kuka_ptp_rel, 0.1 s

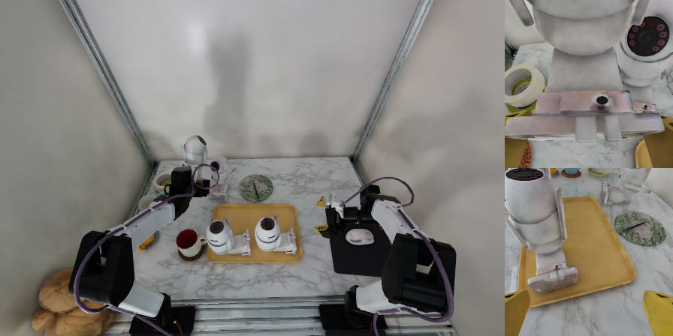R joints -15 83 54 -56 -61 -90, 281 -229 168, 29 83 -48, 96 -28 9, 93. L joints -10 88 56 -1 -14 2, 448 255 180, 84 7 -54, -1 -99 -15, 88. Camera -116 -2 841, 69 1 -72, -1 -100 -2

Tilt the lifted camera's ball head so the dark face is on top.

R: PTP_REL {A1 -0.07, A2 -0.13, A3 0.07, A4 0.17, A5 -0.08, A6 0.39}
R: GRIP(93.0)
L: PTP_REL {A1 -0.53, A2 0.38, A3 -0.05, A4 -0.33, A5 0.15, A6 0.29}
L: GRIP(46.9)
